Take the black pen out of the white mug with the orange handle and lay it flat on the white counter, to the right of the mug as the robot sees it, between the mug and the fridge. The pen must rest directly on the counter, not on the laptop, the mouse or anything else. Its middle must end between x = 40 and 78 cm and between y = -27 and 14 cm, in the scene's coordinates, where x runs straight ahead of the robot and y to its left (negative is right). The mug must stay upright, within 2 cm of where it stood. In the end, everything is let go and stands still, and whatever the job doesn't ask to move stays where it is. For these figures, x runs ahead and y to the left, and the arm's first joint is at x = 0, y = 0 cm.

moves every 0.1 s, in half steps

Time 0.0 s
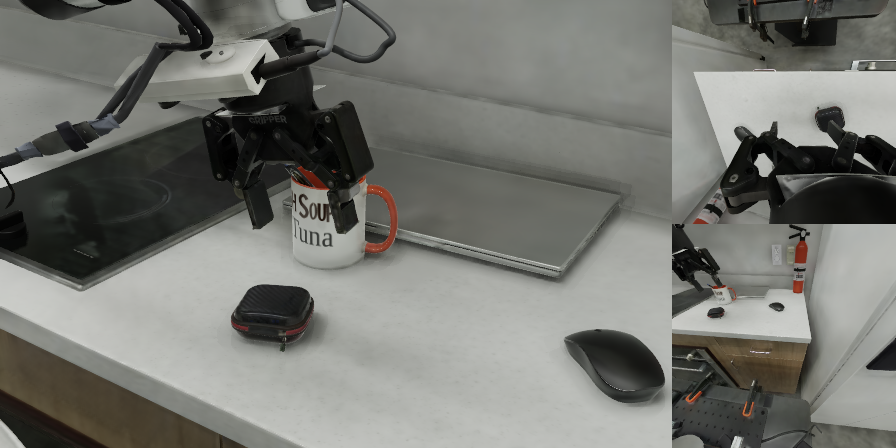C525 R493585430523597495419522555083e441476329

R498500524502510503500
R495500549504518507500
R491502574503524510500
R491502578503528510500
R488500589506532510500
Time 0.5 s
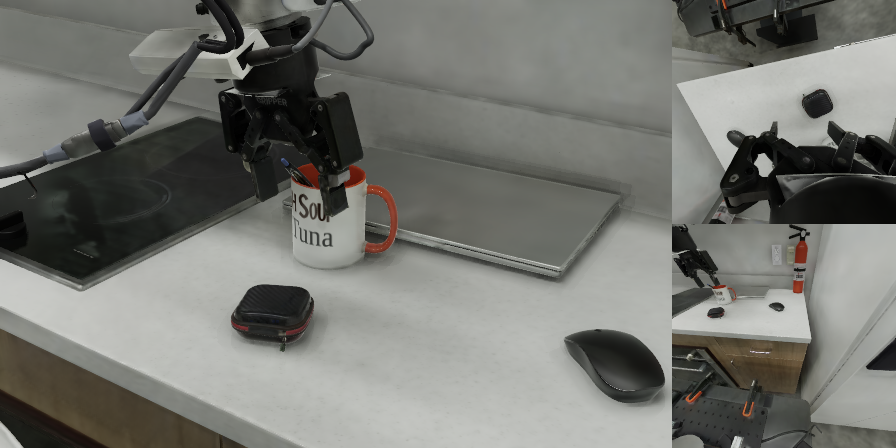C525 R491585445516599495431514571083e449478340

R488500598507534512500
R490504604505534513500
R488506605504532511500
R486506602504530511500
R486504595505526509500
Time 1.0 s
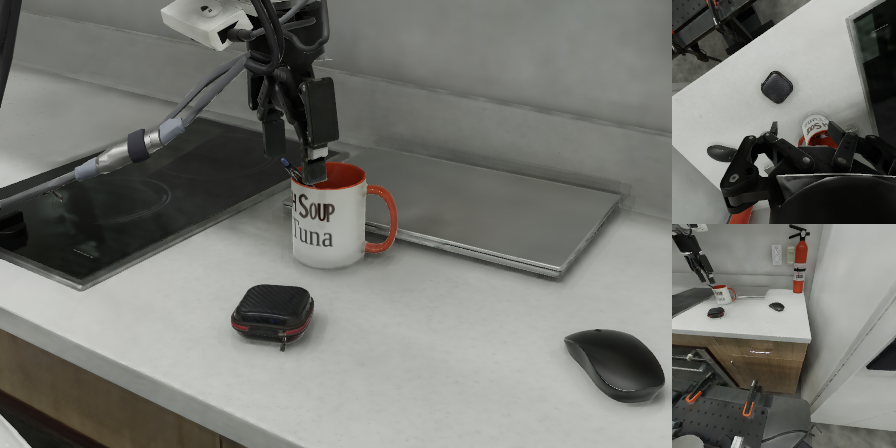C525 R488587471504600498454504589083e461485359

R492506580504522507500
R492506571503518505500
R494506556500512504500
R495506549501508502500
R500502525
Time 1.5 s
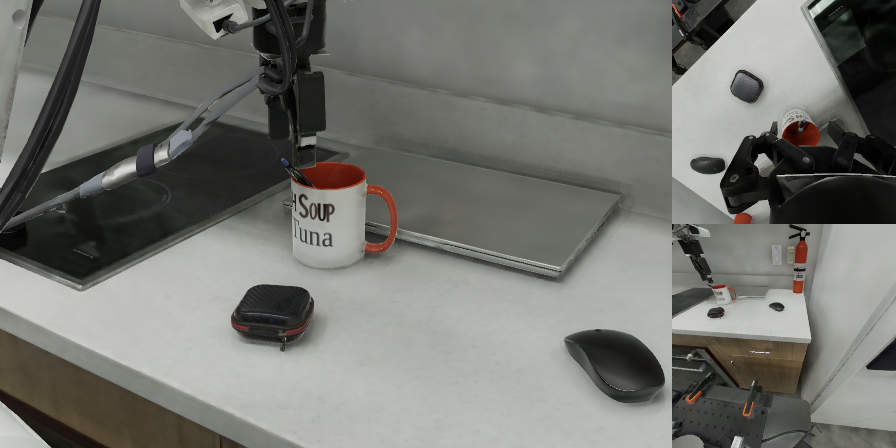C525 R486589486500600500466500594083e467493371

R500500509
hold
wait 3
R503502501495500512490
R506508503491498521490
R510516510491496525476
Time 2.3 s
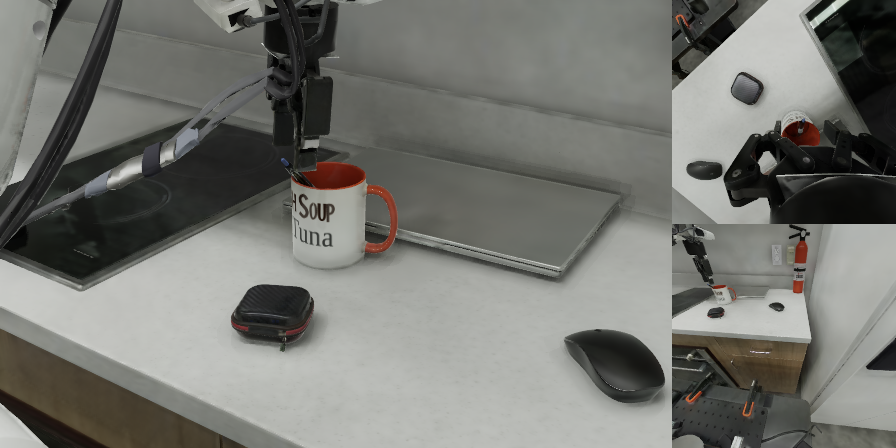C525 R488590486491600496465501594072e469496373

R508522510493498520484
R496518505497498511460
R497510504500498504460
R497504502501500502460
R498502501501500502460
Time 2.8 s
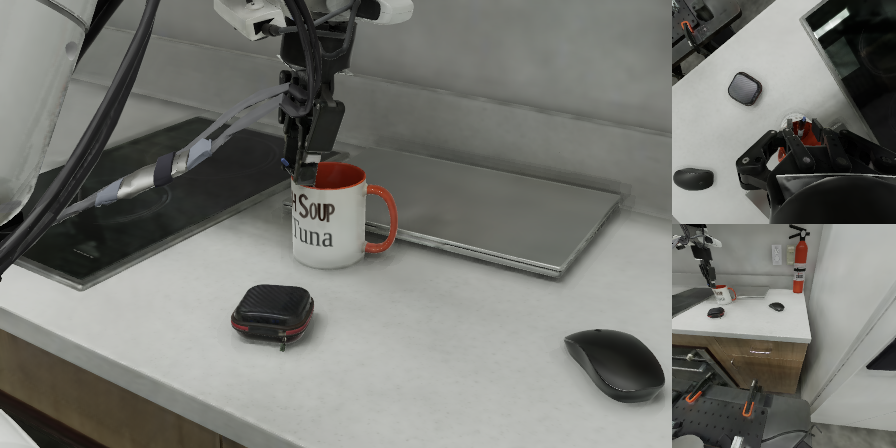C525 R488594487484599493464501593031e473501377

R499502503501500502465
R499502503501500502473
R499502503501500502482
R499502503501500502487
R498502501501500502486
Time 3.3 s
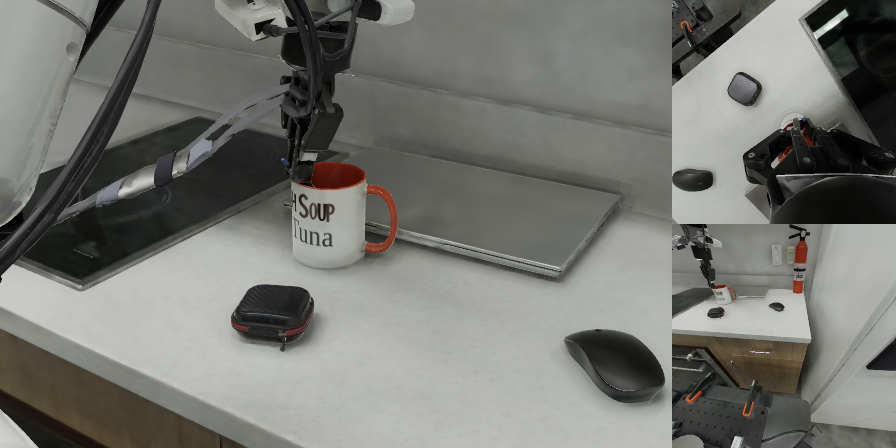C525 R488594487484598494465500593013e473501376

R498502501500500500487
R492490498502500495490
R485478494504500491490
R478466489506500483490
R478466485507500480490
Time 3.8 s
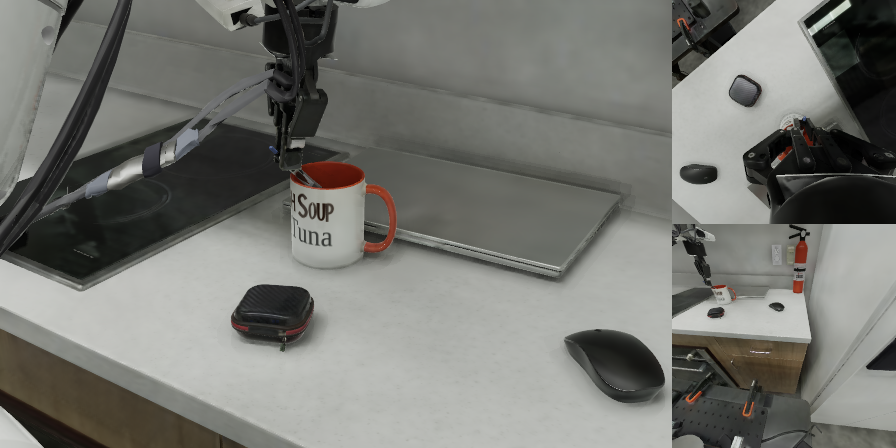C525 R485589487491600497464500593013e469496373

R476468486507502476490
R476468486509502475490
R476456486509500475490
R475450484508500477490
R483452486505502484490
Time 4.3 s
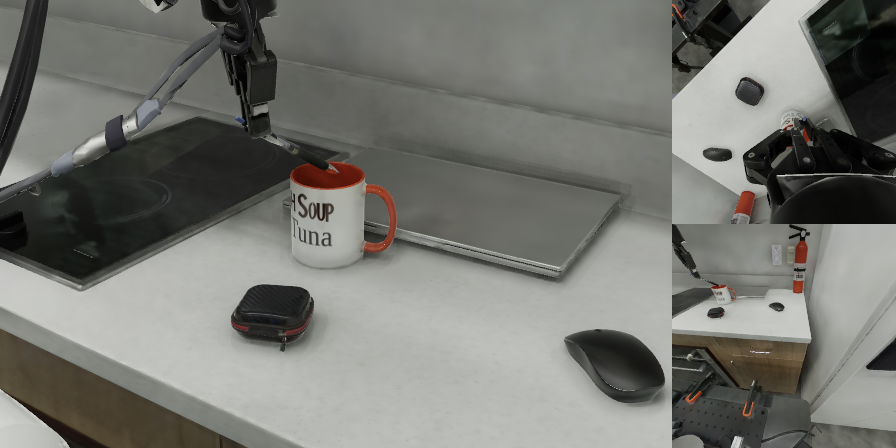C525 R477579484511599504464500593013e460488364

R488456491503502489490
R499476494
R503492496
R503502498
hold
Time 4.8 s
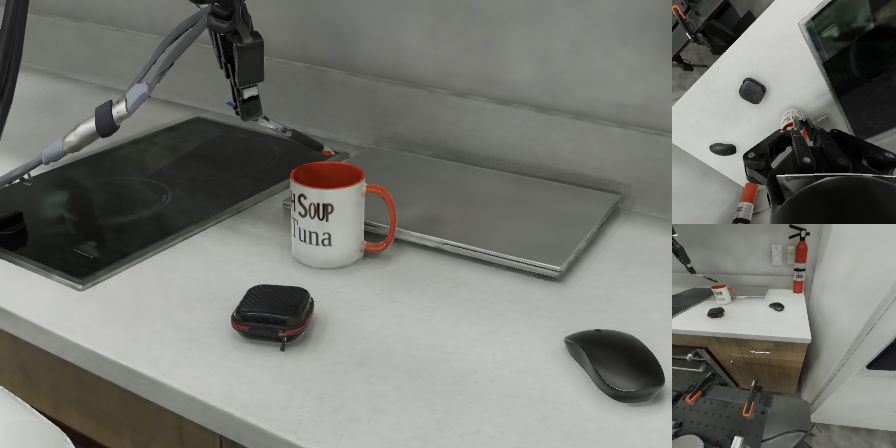C525 R476575483514599505464501593013e457486362

R503496498
R503496498
R502496499
hold
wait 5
R516502480501512497490
